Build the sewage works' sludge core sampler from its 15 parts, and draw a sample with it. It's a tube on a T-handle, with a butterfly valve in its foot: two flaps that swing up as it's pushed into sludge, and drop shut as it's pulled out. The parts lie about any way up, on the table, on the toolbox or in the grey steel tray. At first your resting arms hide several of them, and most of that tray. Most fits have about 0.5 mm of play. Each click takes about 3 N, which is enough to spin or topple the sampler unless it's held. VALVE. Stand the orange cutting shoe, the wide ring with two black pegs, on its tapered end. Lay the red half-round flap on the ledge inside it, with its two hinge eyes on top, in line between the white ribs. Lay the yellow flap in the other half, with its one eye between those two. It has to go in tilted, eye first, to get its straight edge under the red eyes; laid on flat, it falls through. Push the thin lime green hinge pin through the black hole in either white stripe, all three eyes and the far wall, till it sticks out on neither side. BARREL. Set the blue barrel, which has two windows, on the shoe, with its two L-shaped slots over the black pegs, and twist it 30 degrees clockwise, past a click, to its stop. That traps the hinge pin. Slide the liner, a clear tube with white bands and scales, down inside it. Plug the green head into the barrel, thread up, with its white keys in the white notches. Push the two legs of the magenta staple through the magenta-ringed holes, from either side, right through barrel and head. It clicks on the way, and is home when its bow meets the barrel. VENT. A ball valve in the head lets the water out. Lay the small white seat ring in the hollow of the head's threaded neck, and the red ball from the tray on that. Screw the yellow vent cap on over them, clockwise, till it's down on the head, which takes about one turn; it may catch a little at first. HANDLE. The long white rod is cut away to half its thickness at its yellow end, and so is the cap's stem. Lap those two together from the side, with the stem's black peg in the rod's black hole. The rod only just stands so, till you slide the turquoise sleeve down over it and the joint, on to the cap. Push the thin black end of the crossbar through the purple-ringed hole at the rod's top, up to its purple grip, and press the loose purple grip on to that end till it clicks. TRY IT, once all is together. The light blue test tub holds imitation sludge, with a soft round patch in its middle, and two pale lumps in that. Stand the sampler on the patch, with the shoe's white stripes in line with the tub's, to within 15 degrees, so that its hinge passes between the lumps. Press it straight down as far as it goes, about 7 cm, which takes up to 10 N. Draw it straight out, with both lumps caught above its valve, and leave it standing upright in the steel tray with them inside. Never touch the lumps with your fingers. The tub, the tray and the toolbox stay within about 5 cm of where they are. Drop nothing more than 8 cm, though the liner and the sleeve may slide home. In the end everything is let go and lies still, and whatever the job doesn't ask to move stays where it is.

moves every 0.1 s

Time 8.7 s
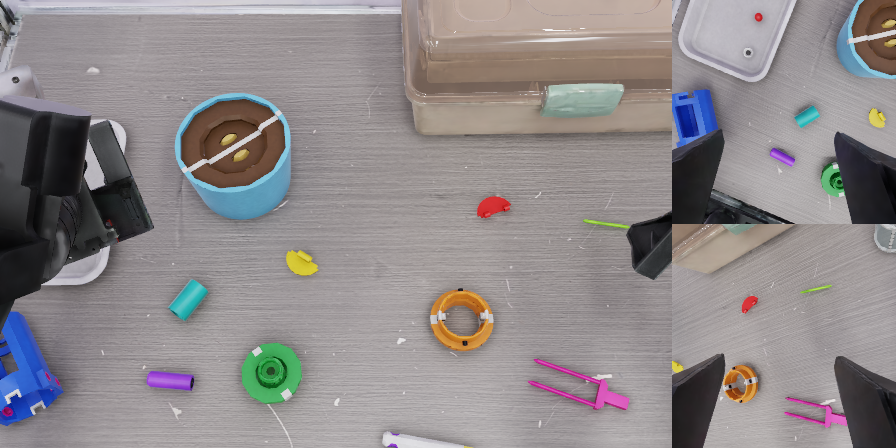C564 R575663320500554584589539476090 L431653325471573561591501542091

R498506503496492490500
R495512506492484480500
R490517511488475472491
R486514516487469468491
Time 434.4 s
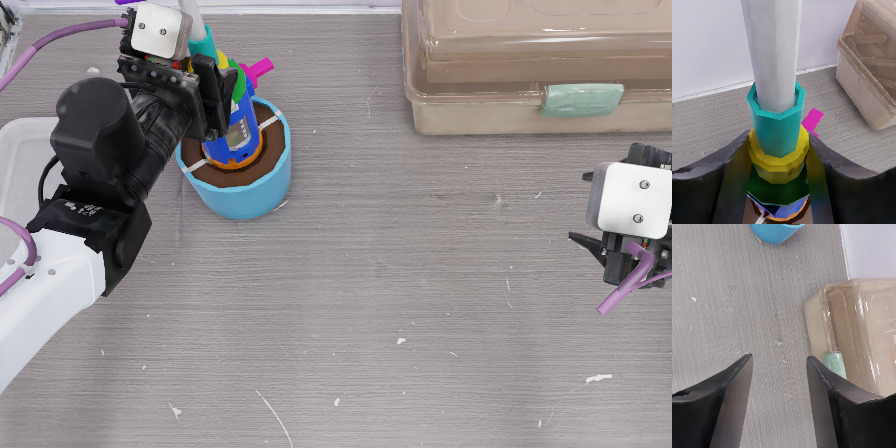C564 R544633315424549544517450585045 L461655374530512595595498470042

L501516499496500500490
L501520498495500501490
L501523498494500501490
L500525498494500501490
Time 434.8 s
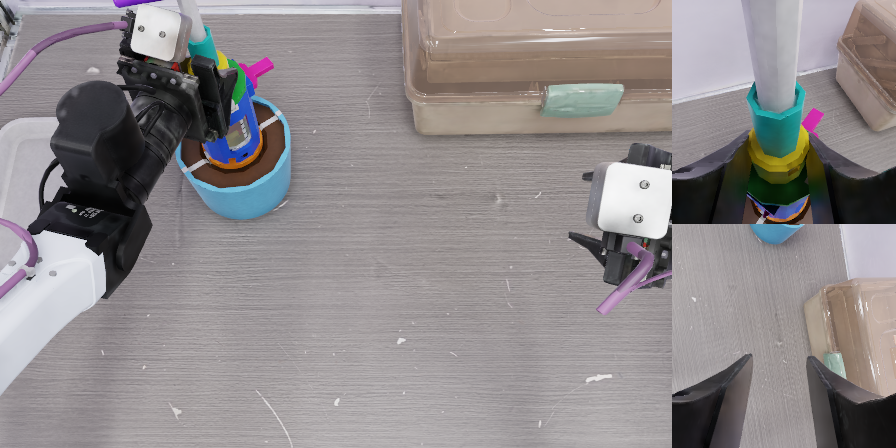C564 R544633315424549544517450585045 L461655374530510595595498470042

L501527498493500501490
L501527498493500501490
L501527498492500501490
L501527498492500501490
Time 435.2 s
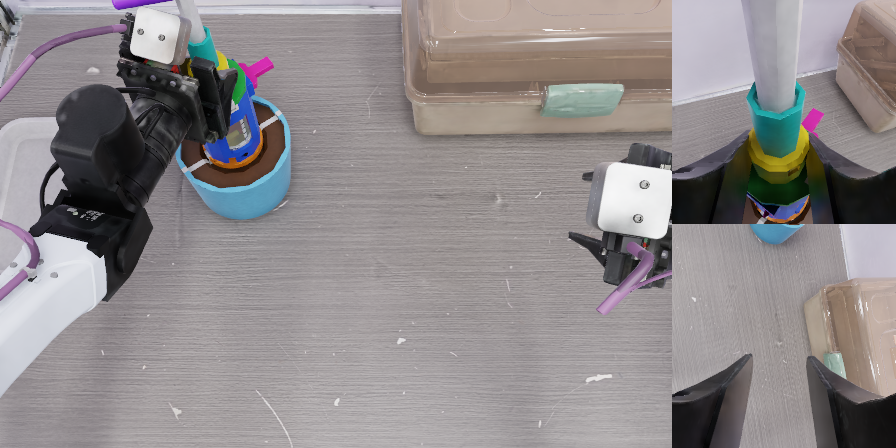C564 R544633315424549544517450585045 L461655374530509595595498470042

L501527499492500502490
L501527499492500502490
L501527499492500502490
L501526499492500501490
L501526499492500501490
L501525498492500501490
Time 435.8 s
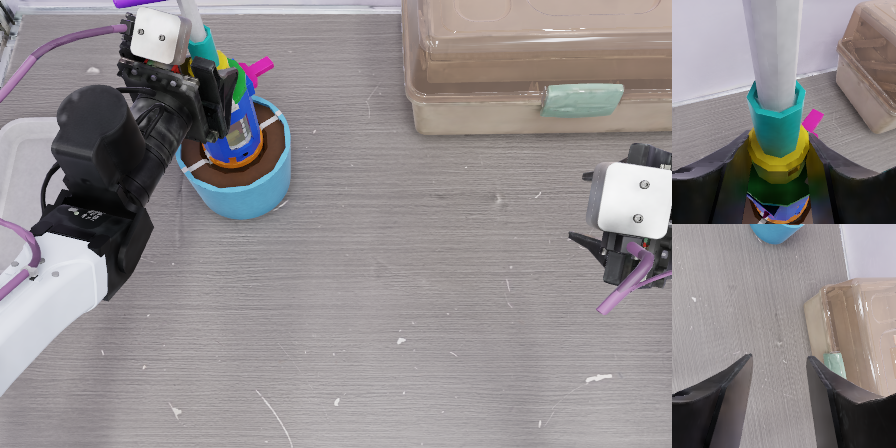C564 R544633315424549544517450585045 L461655374530508595595498470042

L500525497492500502490
L500525497491500502490
L500525497491501502490
L500524497491501502490
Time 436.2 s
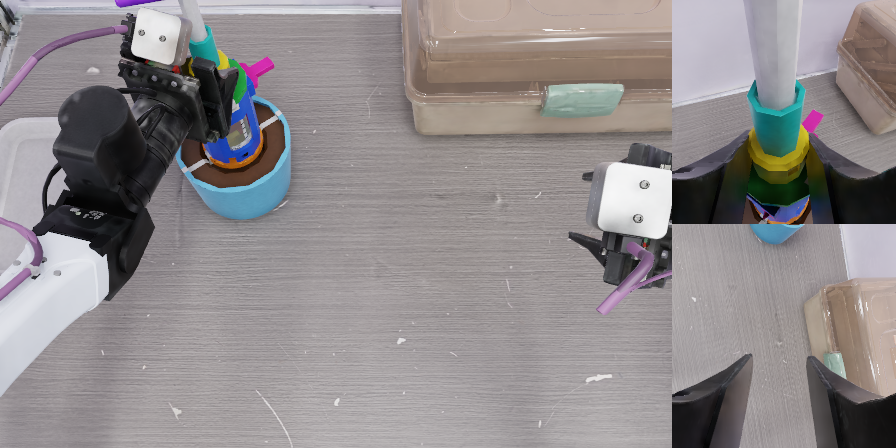C564 R544633315424549544517450585045 L461655375530508595595498470042

L500523496492500502490
L500520496492500502490
L500519496493500502490
L499519496493500502490
L499518496493500502490
L499518496493500502490
L499518496493500502490
L499517496493500502490
L499517496493500502490
L499517496493500501490
L499516496494500501490
L500516496494500501490
L500516496494500501490
L500517496493500502490
L499518496493500502490
L499526496492500502490
L499534495492500502490
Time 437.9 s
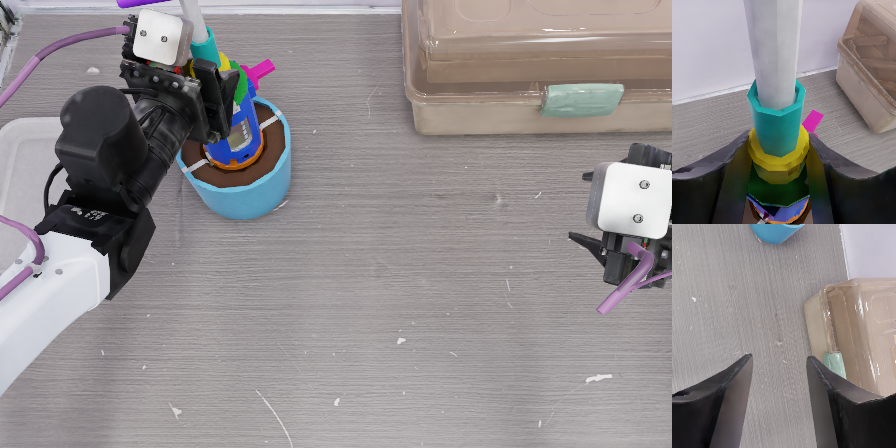C564 R544633315424549544517450585045 L461656375530509595595498470042

L500539495491500502490
L500544495490500502490
L500548496489500502490
L499551496488500503490
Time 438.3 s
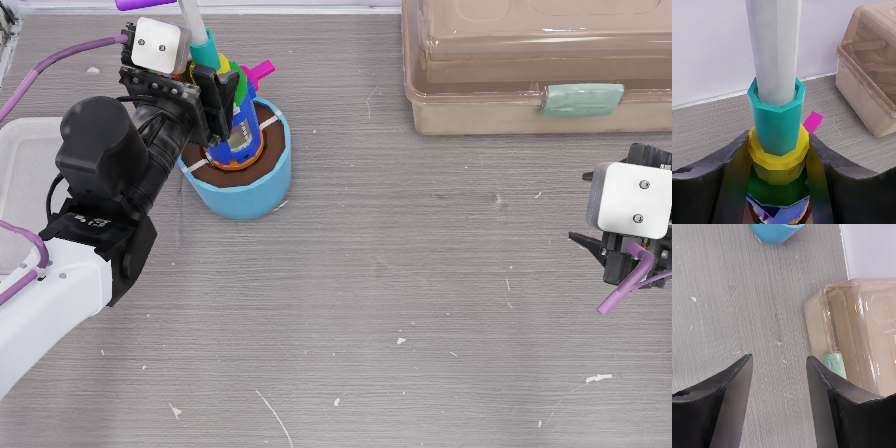C564 R544633315424549544517450585045 L461656374530505595595498470042

L500555496487501503490
L500559496486501503490
L500560496485500504490
L500559495485500504490
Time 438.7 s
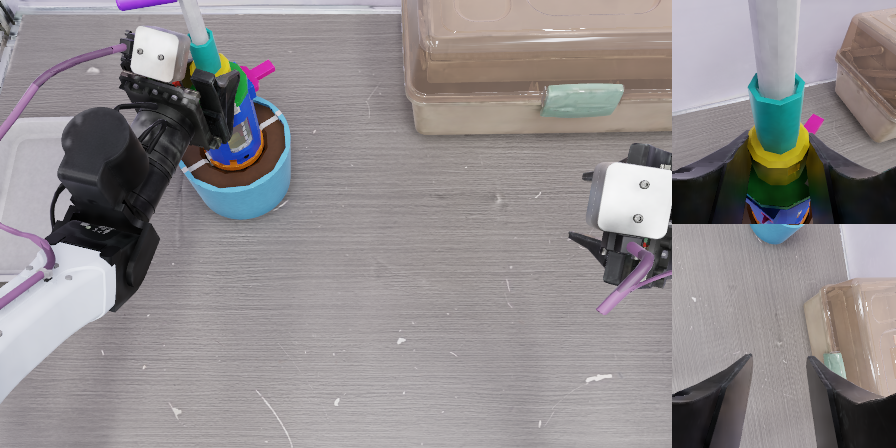C564 R544633315424549544517450585045 L461656374531500595595498469042

L500560495485501504490
L500562496485501504490
L500563496485500504490
L500563497484500504490
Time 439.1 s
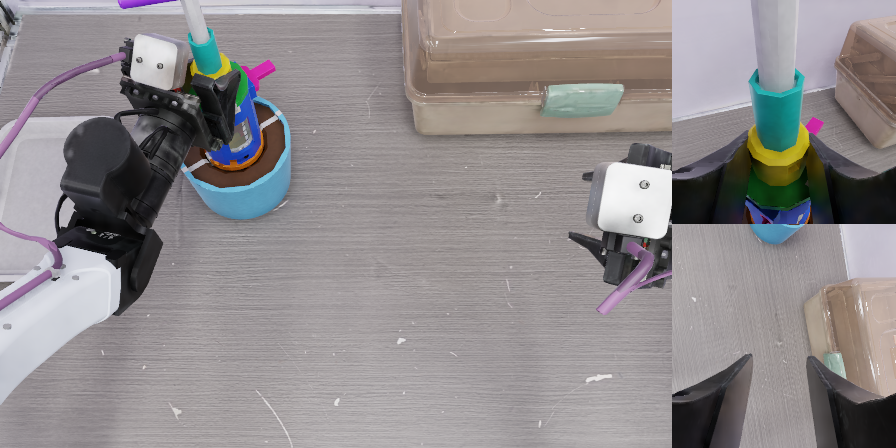C564 R544633315424549544517450585045 L461656375531495595595498469042

L500567496482500504490
L499571496481500505490
L499572495480501505490
L499571494478501506490
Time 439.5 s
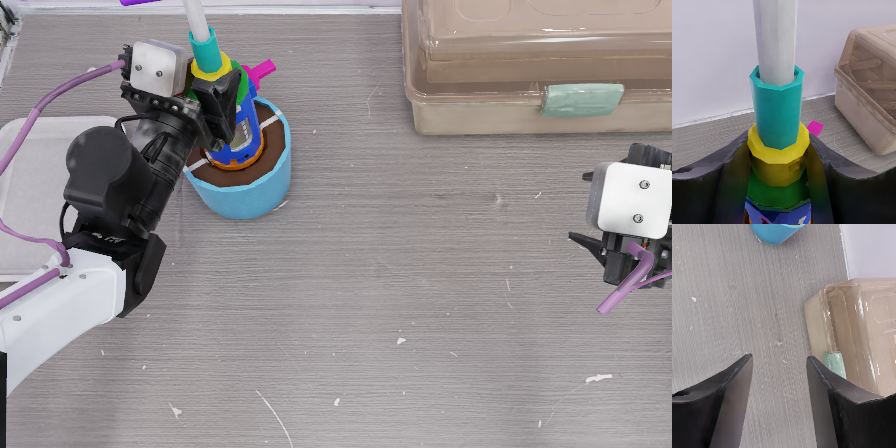C564 R544633315424549544517450585045 L461656375530491595595497469042

L500571494477501506490
L499572494476500506490
L499571494476500506490
L499572494476500506490
L499572494476501506490
L500571494476501506490
L499572494476501506490
L499572494476501506490
L499572494476500506490
L499572494476500506490
L499572494476500506490
L499572494476501506490
L500572494476501506490
L499572494476500506490
L499572494476500506490
L500500500500500500490
hold
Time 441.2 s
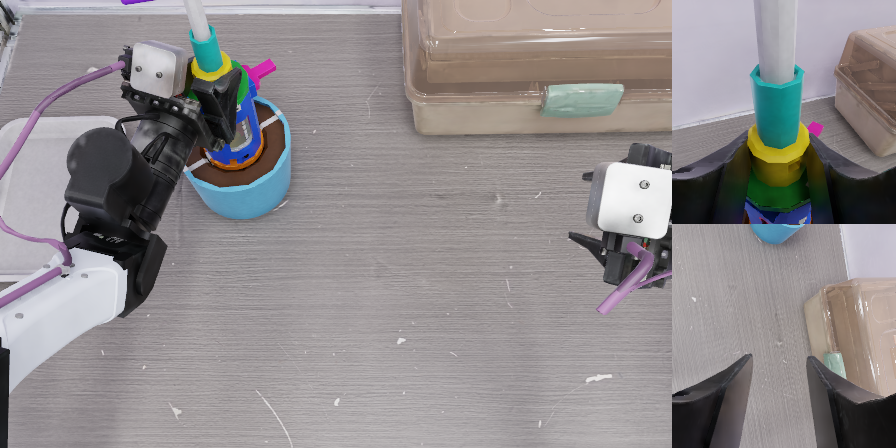C564 R544633315424549544517450585045 L461656375530490595595497469042

L500504500
L500509501497500501490
L500507501
L500502500499500500490
L500500500500500500490
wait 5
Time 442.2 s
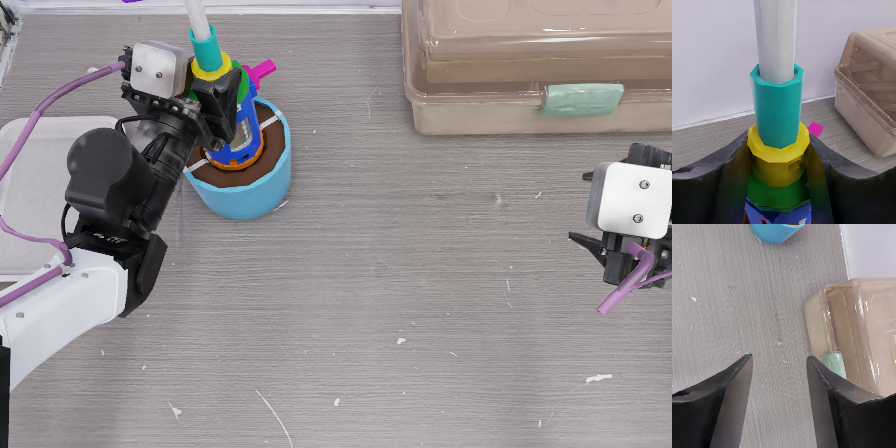C564 R544633315424549544517450585045 L461656375530490595595497469042

L500500500500500500514
L500500500500500500511
L500500500500500500509
L500496501
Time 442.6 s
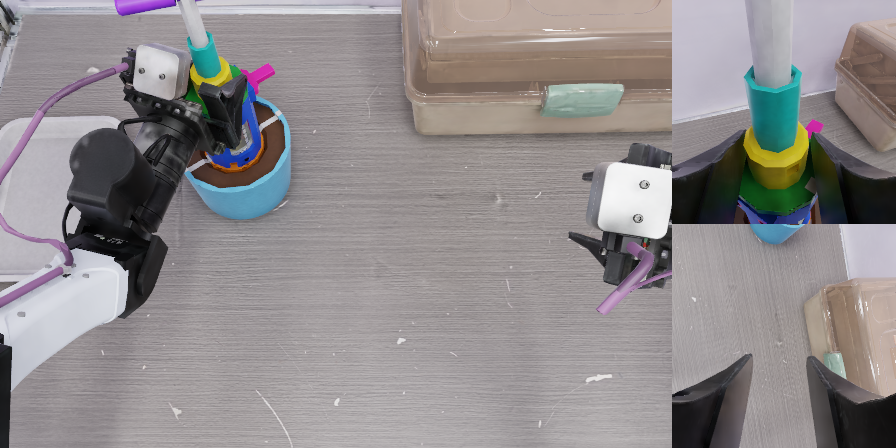C564 R544633315424549544517450585045 L461658375531493595595497469053

L500492500
L500489500504500499500
L500499499495500502500
L500509498486500504500
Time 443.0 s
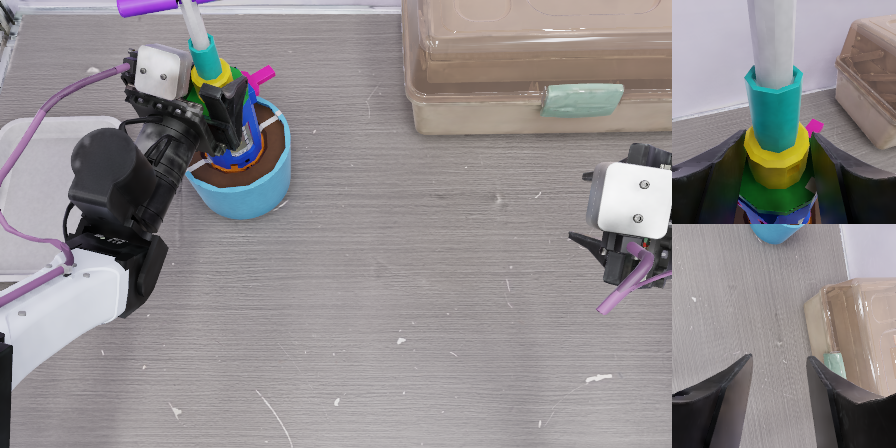C564 R544633315424549544517450585045 L461660375531495595595497469052

L500508497482500505500
L499503497481500506500
L500488499487501504500
L500477502492501503500
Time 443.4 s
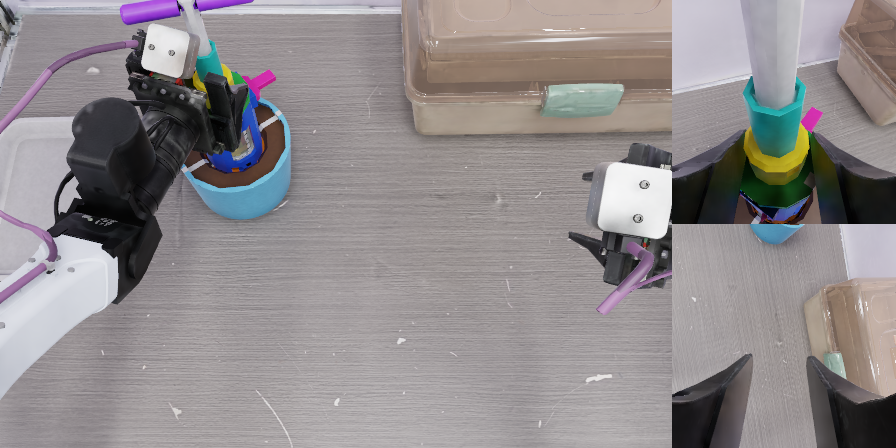C564 R544633315424549544517450585045 L461662375531513594595496470052

L501477501497501502500
L501477501
L501477500504500501500
L501477500505500500500
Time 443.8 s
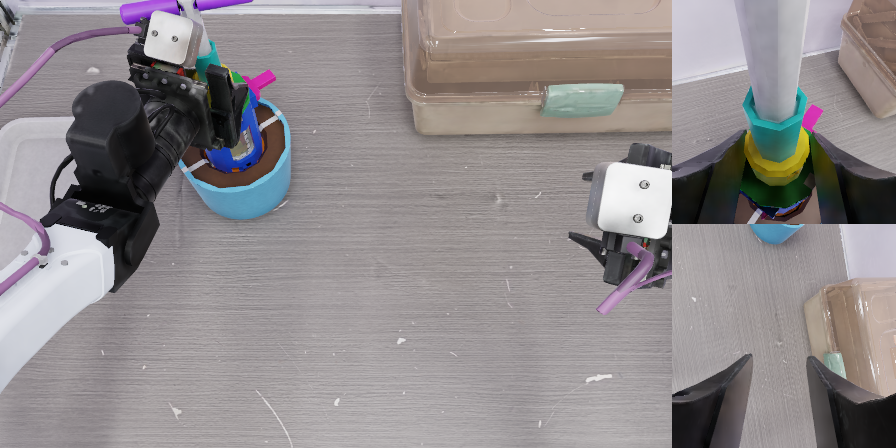C564 R544633315424549544517450585045 L461662375530518594595496470052

L500476500505500500500
L499476501505500500500
L500477501505500500500
L501477502506500500500
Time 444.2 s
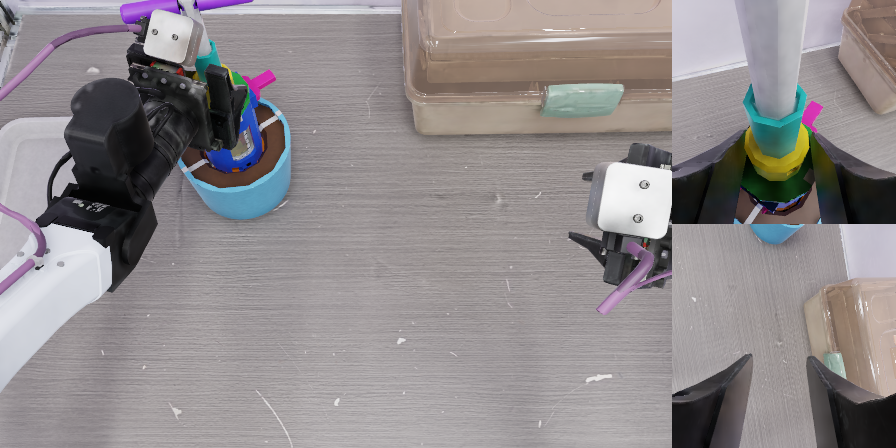C564 R544633315424549544517450585045 L461662374530520593595497470052

L500477503507500499500
L500478504507500499500
L500482503506500499500
L501487503505500499500
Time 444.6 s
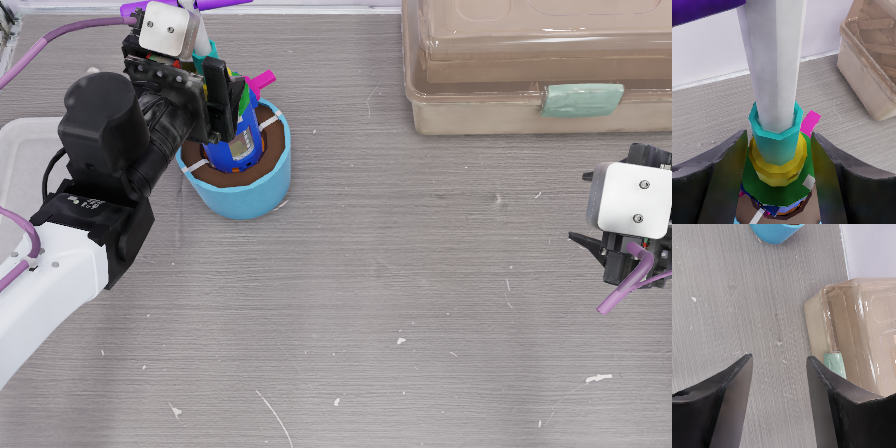C564 R544633315424549544517450585045 L461658375530517594595497470052

L500493502504500499500
L500495502
L500498501
hold
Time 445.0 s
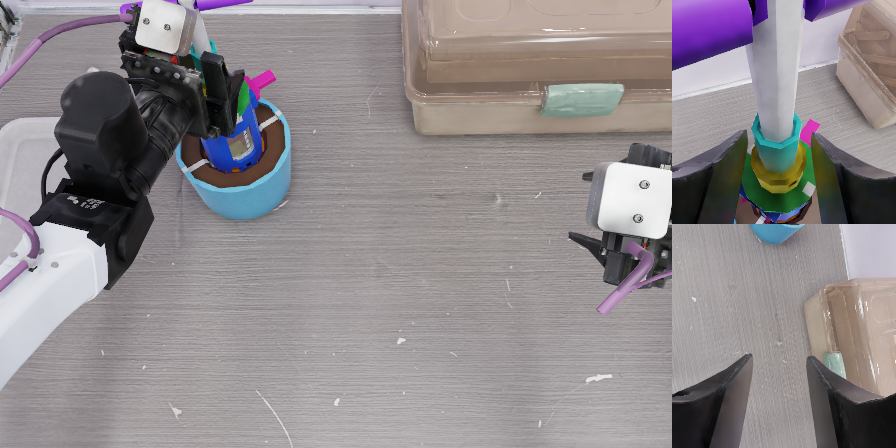C564 R544633315424549544517450585045 L461656375531513594595498470052

L500503500
L500505499
L500506499
L500506499
L500506499
L500506499
L500506499
L500506499500499500500
L499507499502499499500
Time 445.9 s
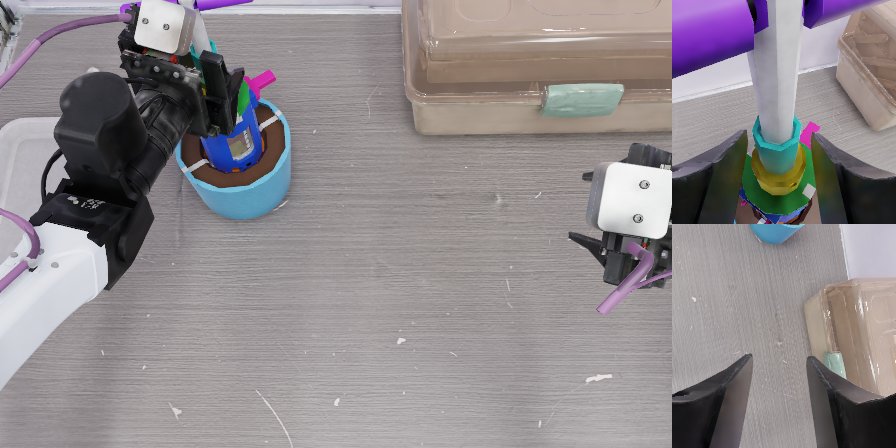C564 R544633315424549544517450585045 L461656375530512594595498470052

L499515497501499499500
L499520496499499499500
L500514498
L500508500
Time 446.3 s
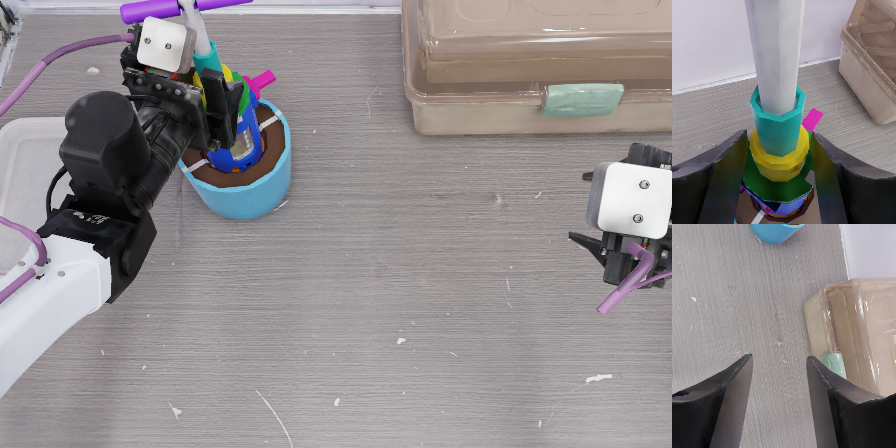C564 R544633315424549544517450585045 L460660374530512595596498470052

L500504502
L501504502
L501506501
L501506501
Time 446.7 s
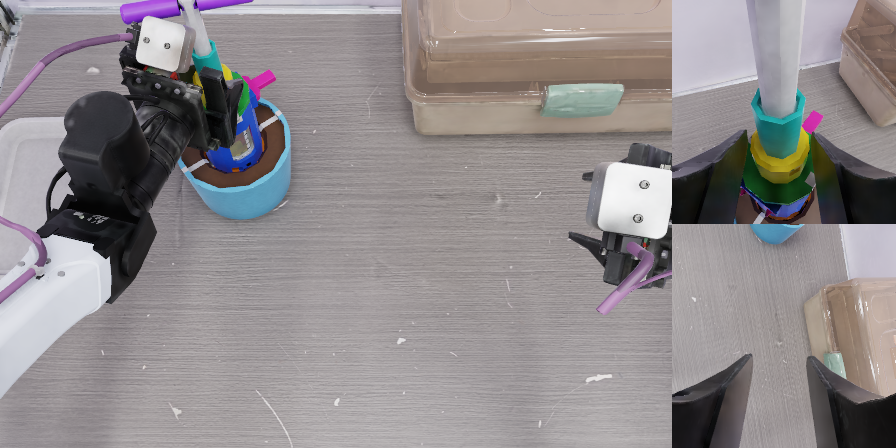C564 R544633315424549544517450585045 L460659374529511595596498471052

L501507501
L501507501
L501506500
L500503500
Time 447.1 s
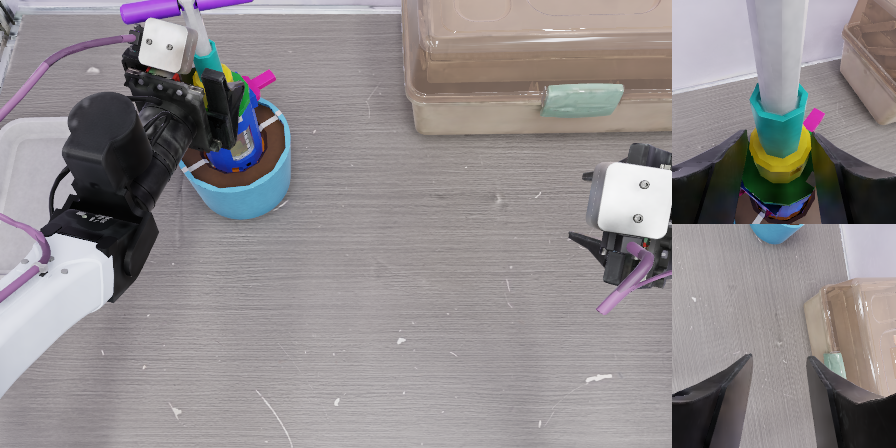C564 R544633315424549544517450585045 L460661374529513595596498471052

hold
hold
hold
L500499500501500500476
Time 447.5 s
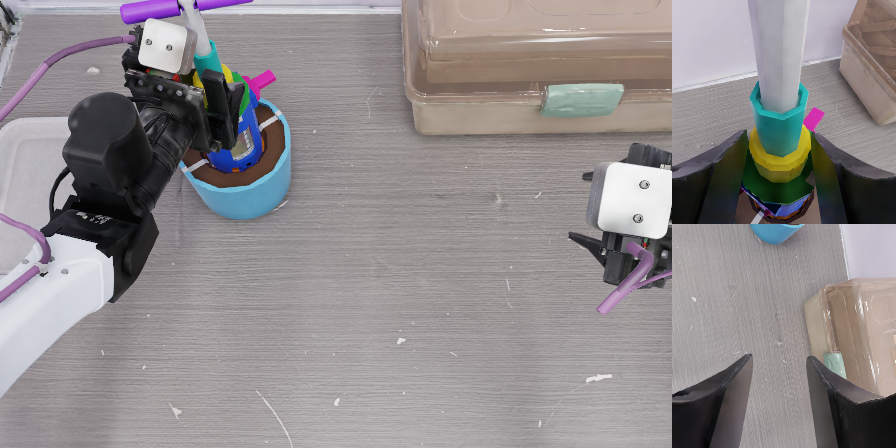C564 R544633315424549544517450585045 L460661374529513595596497471049

L500499500501500500476
L500499500501500500483
L500499500500500500487
L500499500500500500487
L500499500500500500487
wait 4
L501506499499501500490
L502512498499502501490
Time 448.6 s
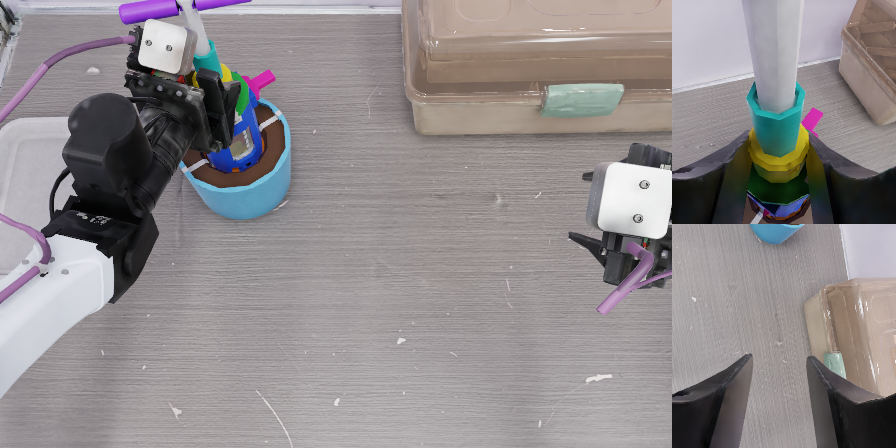C564 R544633315424549544517450585045 L461661374530512595596497471042

L501519498498502501490
L500525498496501501490
L500530498495501502490
L501533497494501502490
